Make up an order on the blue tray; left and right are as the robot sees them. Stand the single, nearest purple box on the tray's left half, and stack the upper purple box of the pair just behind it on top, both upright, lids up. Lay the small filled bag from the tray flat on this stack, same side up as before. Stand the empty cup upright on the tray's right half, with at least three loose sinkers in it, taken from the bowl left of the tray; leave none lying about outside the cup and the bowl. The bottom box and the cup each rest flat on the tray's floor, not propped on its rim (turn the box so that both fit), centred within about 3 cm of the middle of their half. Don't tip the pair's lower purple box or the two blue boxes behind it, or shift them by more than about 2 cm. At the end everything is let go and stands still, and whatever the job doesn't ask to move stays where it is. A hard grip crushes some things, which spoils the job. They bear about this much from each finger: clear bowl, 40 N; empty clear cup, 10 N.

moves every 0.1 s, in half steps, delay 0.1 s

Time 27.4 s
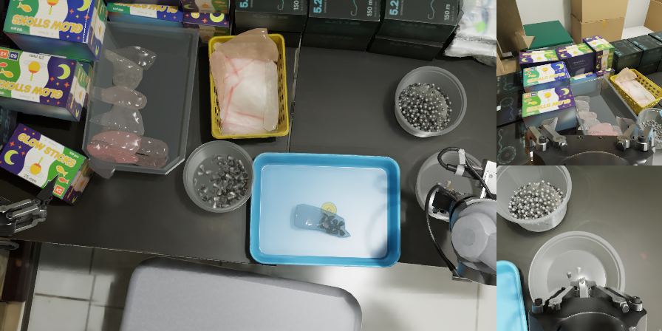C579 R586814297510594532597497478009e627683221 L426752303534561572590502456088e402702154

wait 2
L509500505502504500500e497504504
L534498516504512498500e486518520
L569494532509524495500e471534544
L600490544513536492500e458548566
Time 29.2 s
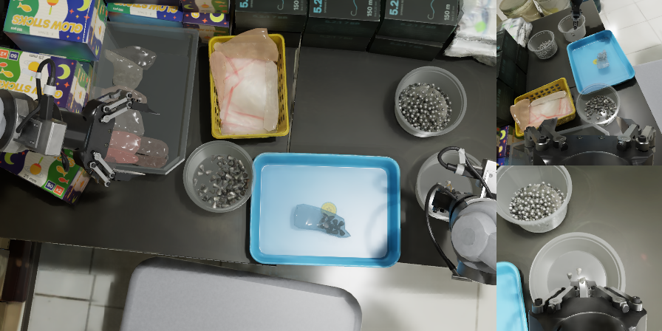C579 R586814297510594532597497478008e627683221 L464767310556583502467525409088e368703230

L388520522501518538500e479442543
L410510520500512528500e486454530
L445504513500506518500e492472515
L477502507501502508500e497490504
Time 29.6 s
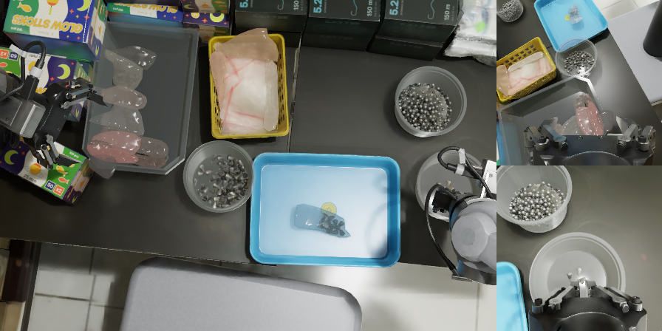C579 R586814297510594532597497478008e627683221 L445770313537593498454517413088e364694238

L496502501
hold
hold
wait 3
R500500500500500500522 L491504495503500506500
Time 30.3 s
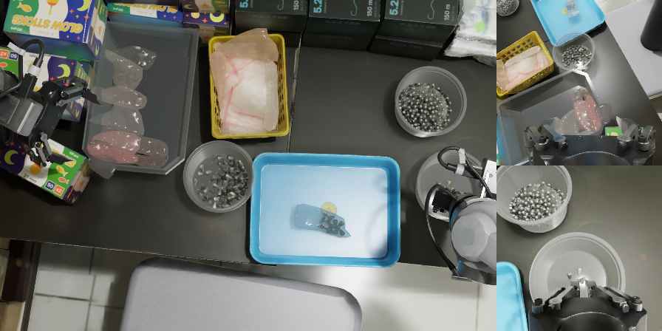C579 R586814297510594532597497478008e627683221 L445771313537593498454517413088e364692238

R500500500500500500522 L483508490505498511500
R500482500500500500518 L468518474510498527500
R500466500500500500505 L453526464513498539500e481442494
R497432504 L447532446516498546500e484448498
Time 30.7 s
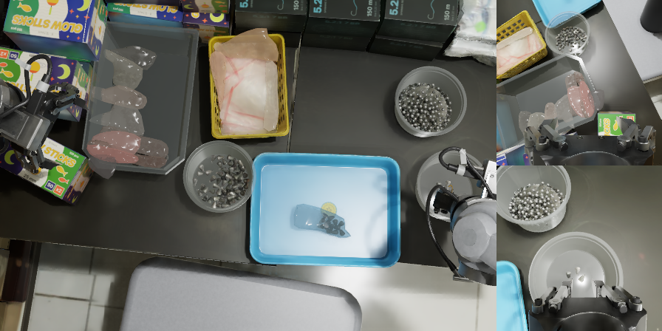C579 R587812296510594532597497478029e627681220 L438774312522597505454515413088e362688237

R495406505500498502500 L432538442517496556500
R482418504502484502500 L454534441512496545500
R472444500502474500500 L472530451508496533500
R452474486500456502500 L482530482505498522500
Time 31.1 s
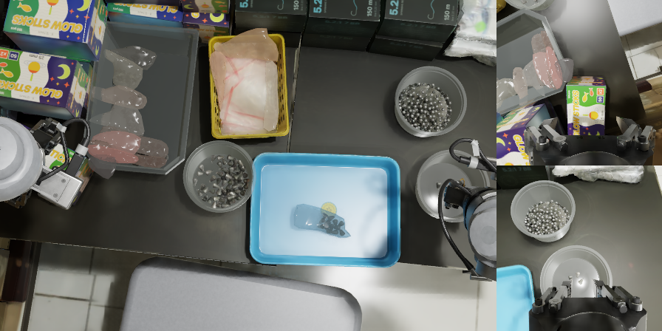C579 R585796296508594532599496487029e630674214 L421782303482597519454508412088e361686237

R443488483500442502500e503494477 L499532504501500510500
R442496473498436500500e502496484 L499528524
R436496476498434500500 L503526526e513524521
R438496476498434500500 L502514518e506508517
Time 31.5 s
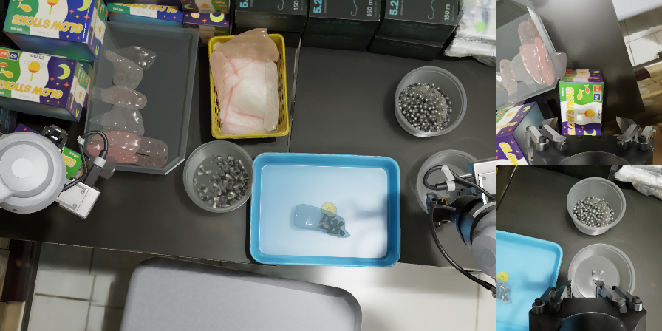C579 R573794292492594532594496534029e630672211 L421787305478596519453507412088e363692238

R439494478498434500500 L501504506
R439496478498434500500
R437496480498432500500
R441496479498432500500
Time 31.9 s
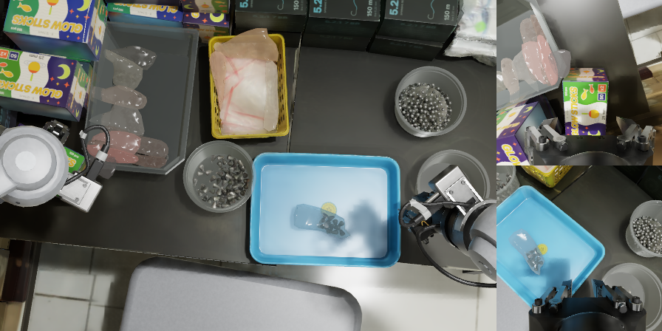C579 R562793287479595525570497572029e630671214 L421788306478596519453507412088e364692240

R443494483500434500500
R447496483500438500500
R449496482500442500500
R464498488500458498500
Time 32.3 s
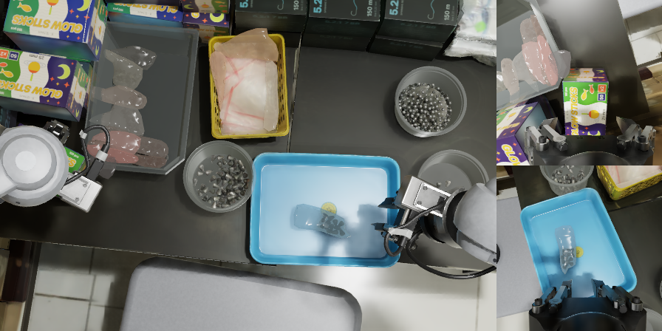C579 R550792283470595512528497596029e629671222 L421788306478596519453507412088e364692240

R477498495500474498500
R490500497500488500500 Le499492510
Le499492510
hold
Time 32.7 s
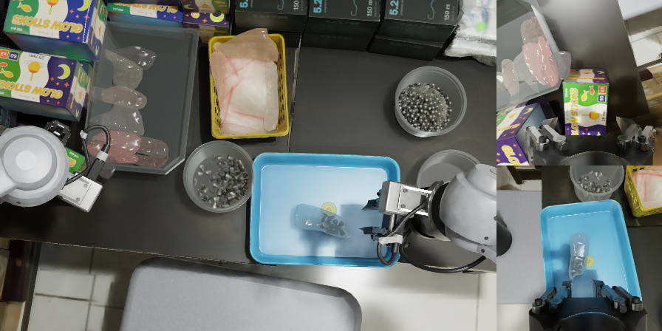C579 R546792282469595507512497599029e627670228 L421788306478596519453507412088e364691240

hold
hold
hold
hold
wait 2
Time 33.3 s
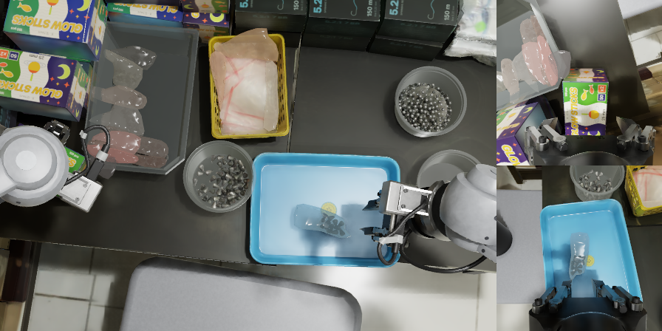C579 R546792282469595507512497599029e627670228 L421788306478596519453507412088e364691241

R492512501500502500532 L498512502
R486524502500502500532 L497524504
R470552500498504500522 L493544505
R456574502498506500507 L489558507
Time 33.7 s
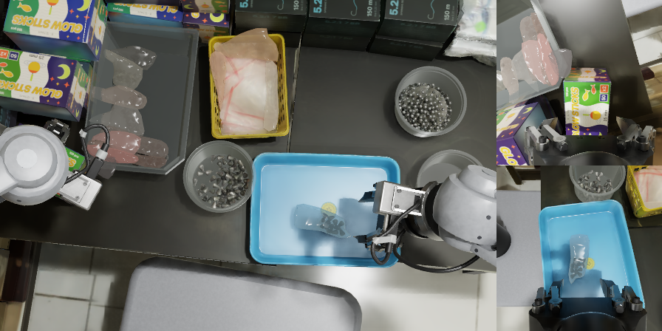C579 R544795282469595507513497599058e626673231 L420791307478596520453507412088e364692241

R460576499 L487558506
R474570501 L486552504
R485554506 L490540503
R488542502 L492532501
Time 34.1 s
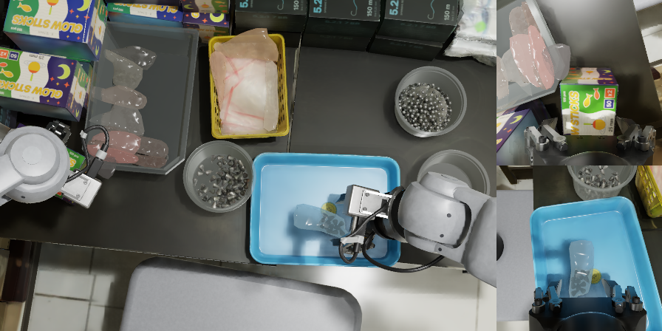C579 R536810282469595507514498599062e621682239 L418801309478596519453507412088e366696240

R494530503 L496518501
R494522501 L498508498
R498510502
R500504500
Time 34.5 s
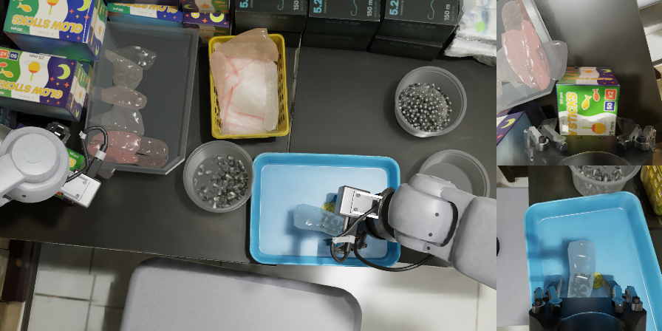C579 R535815283469595507514498599062e618685242 L417804309478596519454507412088e366698240

hold
hold
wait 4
R500500500500500500460 L500500500500500500460
R500500500500500500460 L500500500500500500460
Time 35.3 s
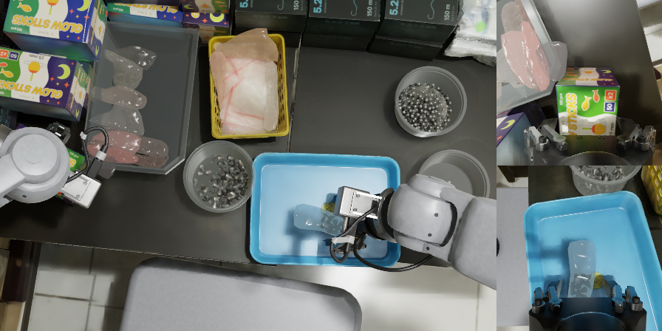C579 R535815283469595507515498599056e618686242 L417805309478596519453507412083e366698240

R500500500500500500460 L502500500500500500460
R500500500500500500463 L500500500500500500460
R500500500500500500463 L500500500500500500460
R500500500500500500463 L500500500500500500460
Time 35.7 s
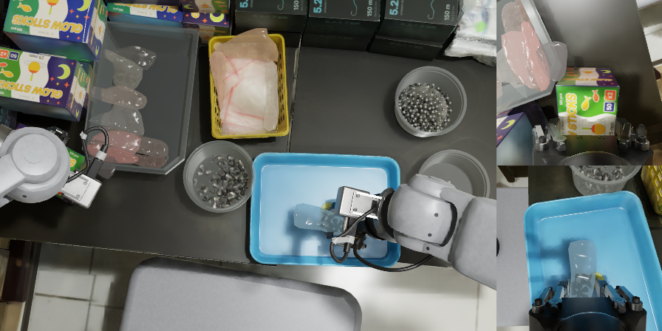C579 R535815283469595507515498599038e618686242 L417804309478596519453507412073e366698240

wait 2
L500484498
L498466496
R500482500 L495422495
R500466500 L496384497
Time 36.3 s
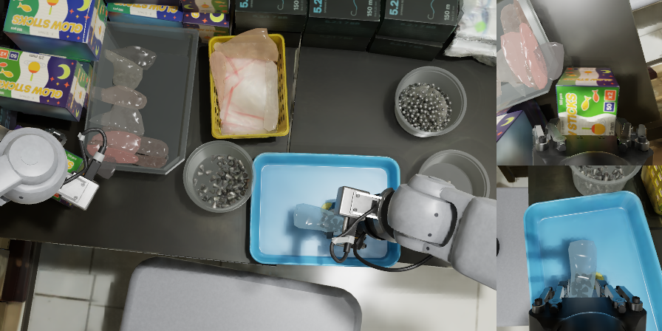C579 R535815283469595507515498599038e619684241 L416798307477596517454505412073e364693240

R501432504502502500490 L500378502
R501406506502506500490 L506388501
R514414516500520502490 L528424498502510500490
R527436523500532502490 L548452500504516499490
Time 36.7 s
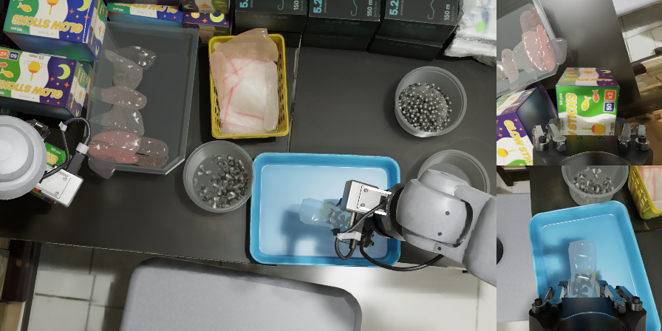C579 R536802284470595509520498598038e622679237 L417779306477596518453505412073e361684240

R553458534502548500490 L588480491502526500490
R562466540502560502490e520484449 L617494485500536500490
R570472539500566500490e517476460 L643500480499542496490e542510604
R572468543500566498490 L639496482502544500490
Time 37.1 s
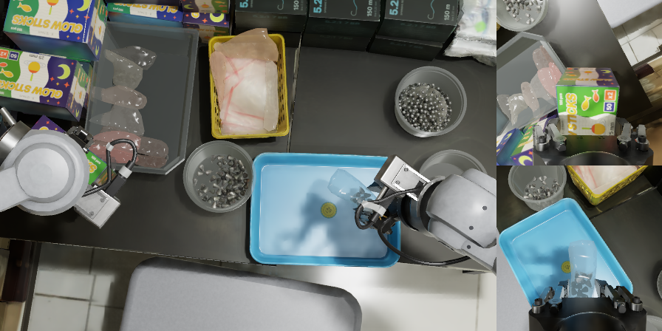C579 R550793292476595521562498579038e627675226 L440776302483596523433506426073e368689253

R570468543502566500490 L641494484502546500490
R572468545502566500490 L641494482500546500490
R563472538500560500490 L641496482500544500490
R557472539502554500490 L639498484502544502490
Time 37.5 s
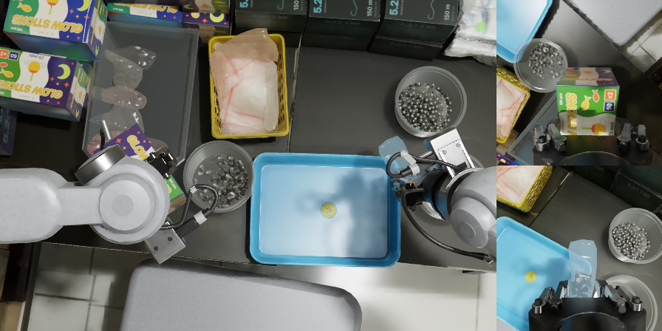C579 R563788300488595529589498545038e629672221 L466776298491596527415507448073e382689275

R542482527502538500490e501484504 L639500484502544502490
R528488517500522500490e501480510 L639500482502544500490
R513494508500510500490 L637500482500542500490
R503496508 L637500482500542500490e630486558
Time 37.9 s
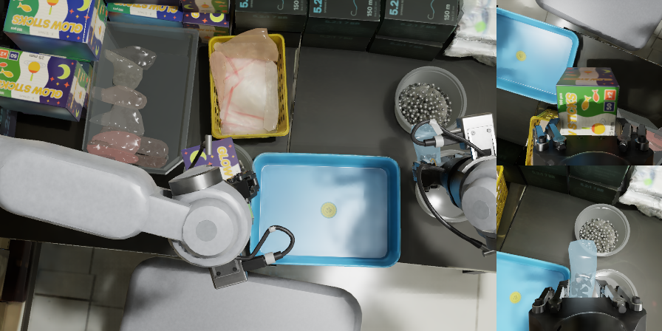C579 R570784305495595531598498521038e629671221 L496776293500596529403507478073e407689294

L614516489502534500490e613480544
L588532495502528502490
Re498480516 L552566495500518502490
Re498476518 L534588498500508500490
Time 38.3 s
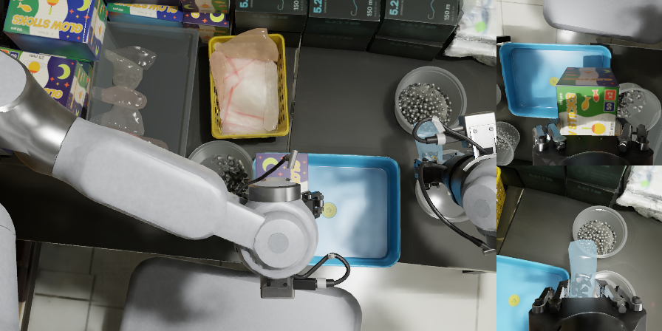C579 R571785305496595531598498520038e629670221 L520783290509595529400508503073e428690301

R499496504 L505578495e526518497
L500554498e518504502
L497522504
L499506504
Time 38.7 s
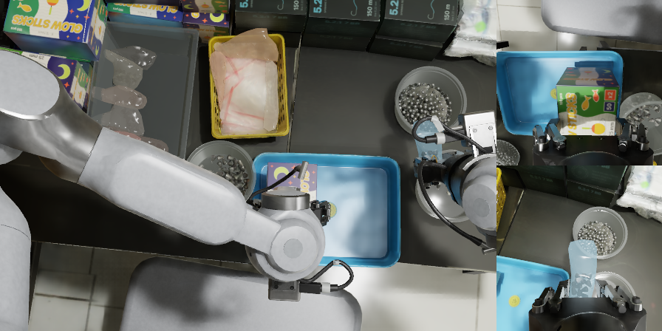C579 R571784305496595532598498521038e629668223 L521795289508596528400507504073e432693301

hold
hold
hold
hold
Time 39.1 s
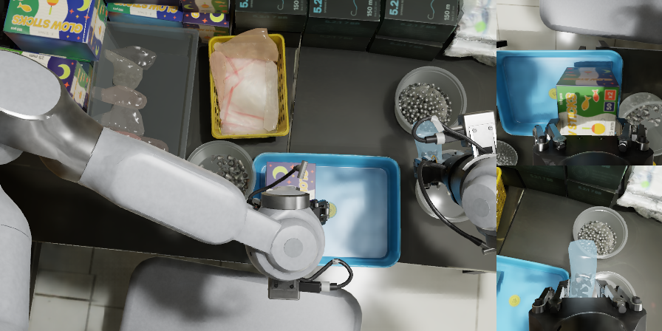C579 R571784305496595532598498521038e629667223 L520795290507596528400506504073e432693301

hold
L504510499
L506520499
L504534499
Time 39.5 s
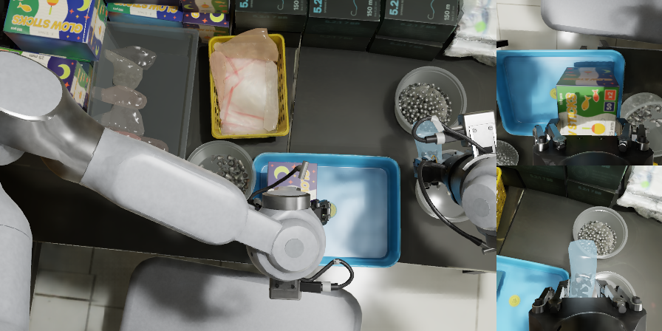C579 R571784305496595532598498521038e629667223 L521796290508596529400507504073e433694300

L500540500
L496532499
L496520499
L500508500
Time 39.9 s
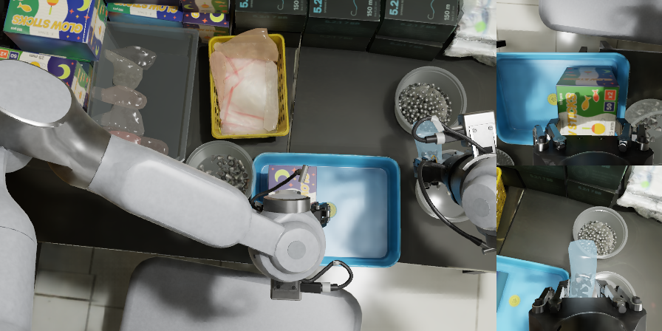C579 R571784305496595532598498521038e629667223 L522803290508596528400507504073e434697299

hold
hold
hold
L498502500500500500516
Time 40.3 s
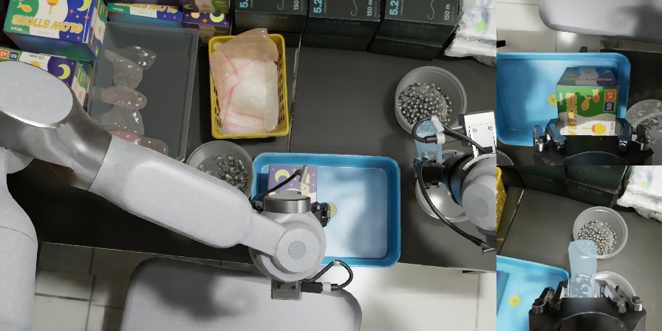C579 R571784305496595532598498521038e629667223 L522803290508596529400507504073e434698299

L498502500500500500516
L498502500500500500513
hold
hold
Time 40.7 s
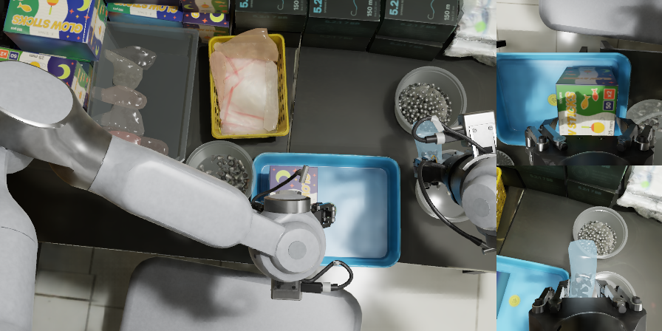C579 R571784305496595532598498521038e629667223 L522803290508596529400507504087e434697299

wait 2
L499484494
L497468490
L496428482
L493400477
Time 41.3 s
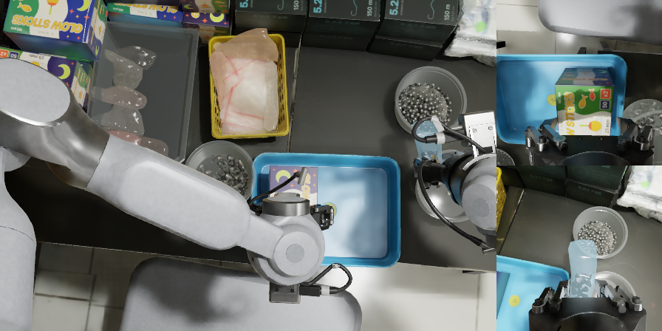C579 R571784305496595532598498521038e629667223 L520799288507596529400506504087e433696300

L482398484498492498500
L465410496496486499500
L436434522492476499500
L417450541488466500500e406444492
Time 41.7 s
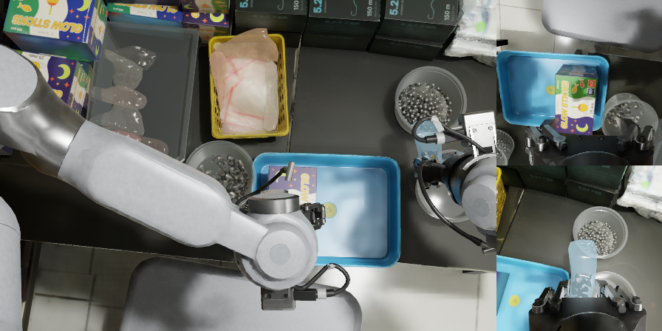C579 R571784305496595532598498521038e629667223 L514781286504596526400506496087e426687301

L397464560488458498500e384442479
L390466571490456497500
L382472568486452498500
L386472569485452494500
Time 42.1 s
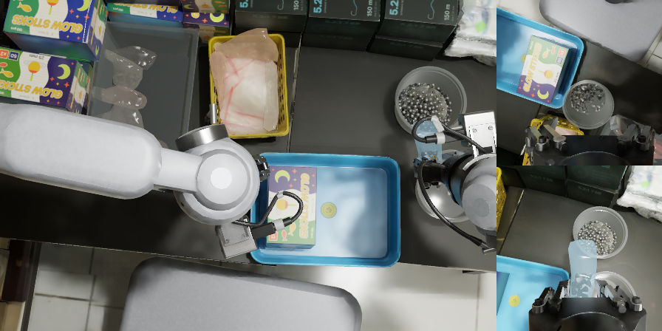C579 R571784305496595532598498521038e629667223 L488774299498599514408504462087e400677293

L384472573487452492500
L382472574489452493500e406456427
L382474572489452491500e420456428
L380472574489452491500
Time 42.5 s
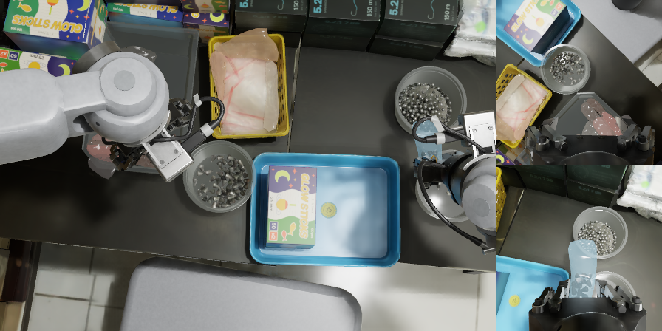C579 R571784305496595532598498521038e629667223 L468769311500600504423503436087e381671280

L376476574489450491500
L378476574491452489500
L374484569492452487500
L373492567492450487500
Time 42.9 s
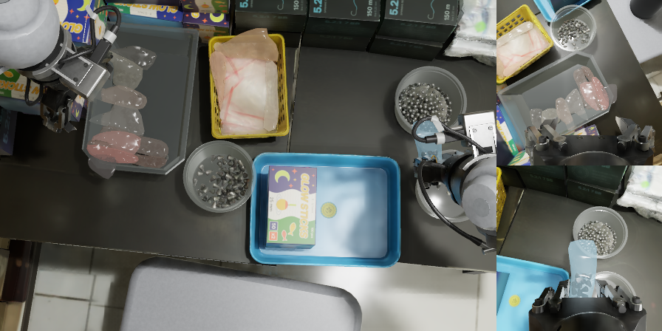C579 R571784305496595532598498521038e629667223 L440765326510599497453502412087e369667266

L386498555493454489500
L399498549495462489500
L432498533497474492500
L455500524499482496500
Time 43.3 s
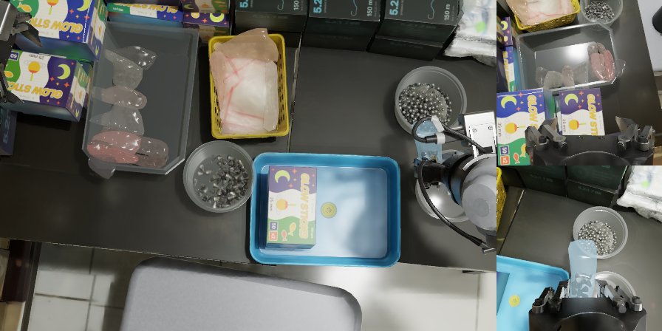C579 R571784305496595532598498521038e629667223 L419764336518598496478500402087e365666259

L487498510500492498500
L495498505
hold
L504498501
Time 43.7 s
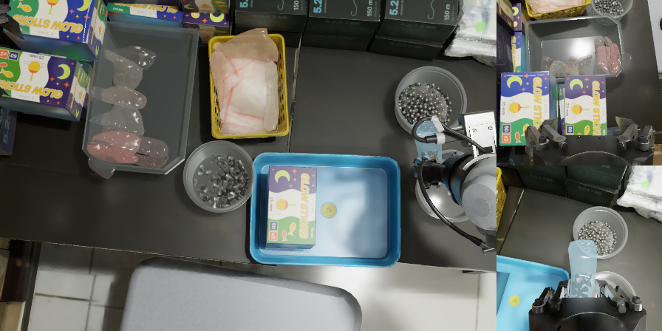C579 R571784305496595532598498521038e629667223 L417765337519598496482500402087e365666258

L504498501
L504498501
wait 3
L504510499
L506522497
L509544495
L509560495
L509560493
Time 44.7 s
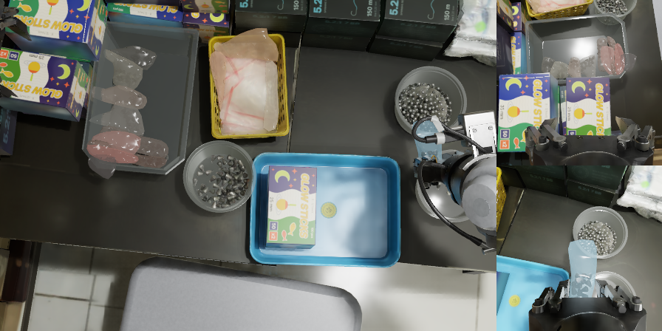C579 R571784305496595532598498521038e629667223 L419770338519598497482501402087e365667259

L505554493
L501542496
L497534494
L498518496
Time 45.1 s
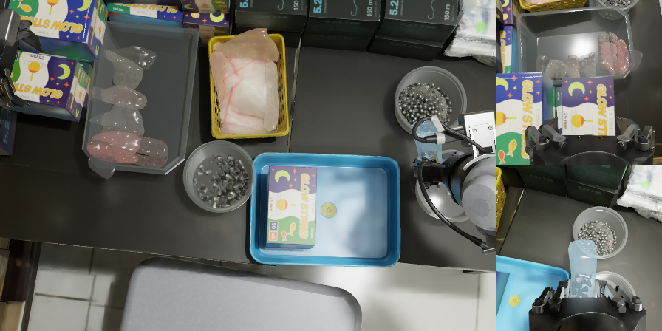C579 R571784305496595532598498521038e629667223 L420779337519598497482500402087e367669262

L498508496
hold
hold
L500502500500500500460
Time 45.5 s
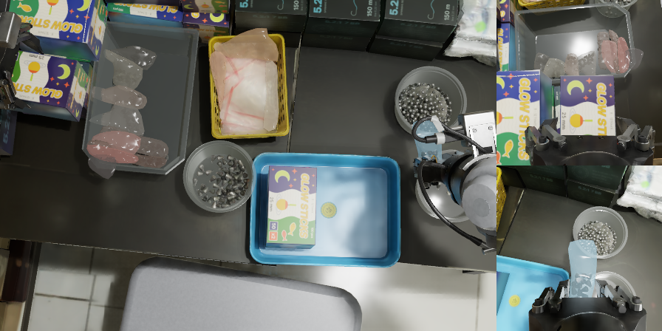C579 R571784305496595532598498521038e629667223 L420781337519598497482500402087e367670262

L500502500500500500460
L500502500500500500460
L500502498500500500460
L500502498500500500460
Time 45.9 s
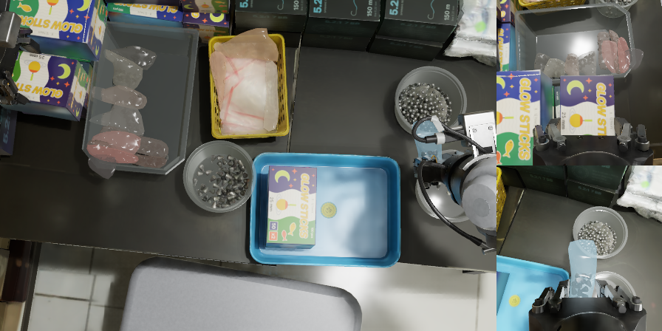C579 R571784305496595532598498521038e629667223 L420781337519598497482500402072e367670262

L500502498500500500460
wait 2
L499488496
L499472492
L506448483
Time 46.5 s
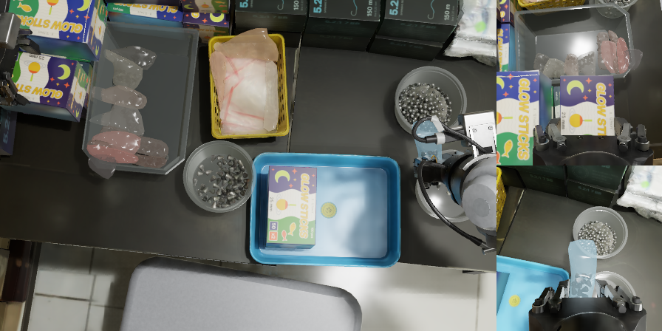C579 R571784305496595532598498521038e629667223 L420779335519598496482499402072e366669261

L514432482
L544450478
L569472473502504498490
L594486462500524498490
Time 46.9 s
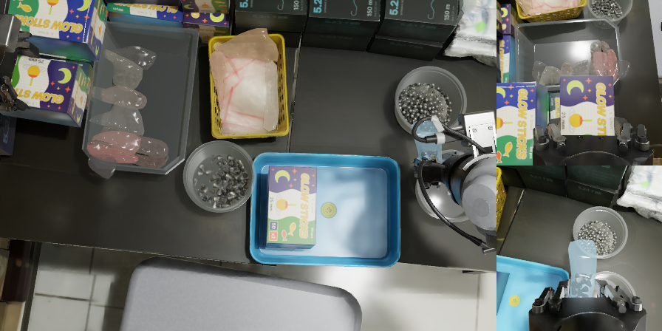C579 R571784305496595532598498521038e629667223 L425771331518598496482500402072e365667258

L604490460502540498490
L619492454502550498490
L624492448500554500490
L632490447500556500490
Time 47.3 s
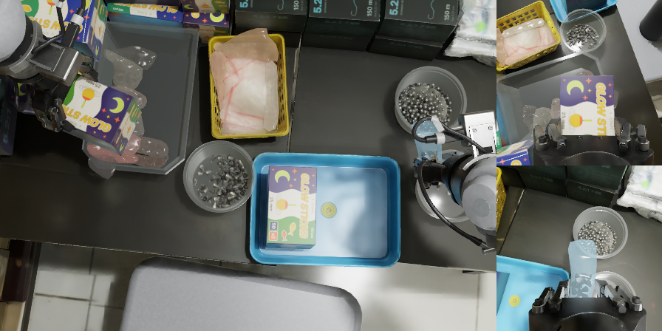C579 R571784305496595532598498521038e629667223 L446771321517598491456500410072e369669266

L631490449500556500490
L628492447502556500490
L629492449502556500490
L628492447500556500490
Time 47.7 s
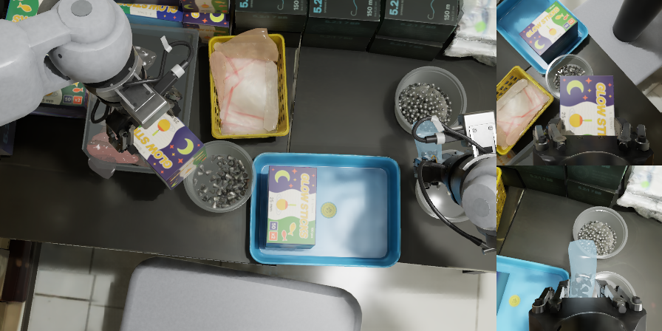C579 R571784305496595532598498521038e629667223 L474770309512598485424500435072e383672282

L627492449500556500490
L625492452502556500490
L625492454502554500490e632482570
L613494457500550500490e631470560
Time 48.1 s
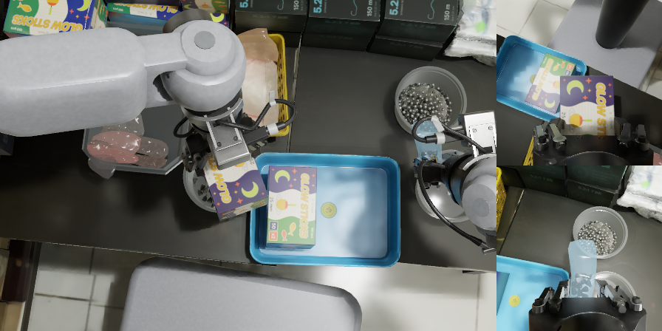C579 R571784305496595532598498521037e629667223 L500769296506598481404500471072e405675297

L600494465502546500490
L574512478502532500490
L553528485502522502490e579488516
L526544495500510502490e552488509
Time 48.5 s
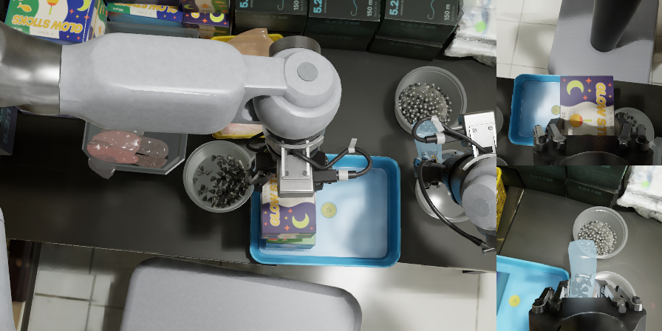C579 R571784305496595532598498521037e629667223 L520772288501598480400501502072e428672305

L508546501502506502490
L499536506
L500522502
L501506504
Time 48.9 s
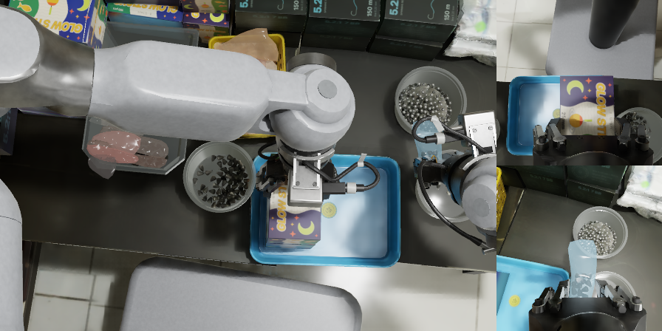C579 R571784305496595532598498521037e629667223 L521779287499598480400500504072e434672306

L501500504e504488501
L501500504e504486501
L501498506
L501498504
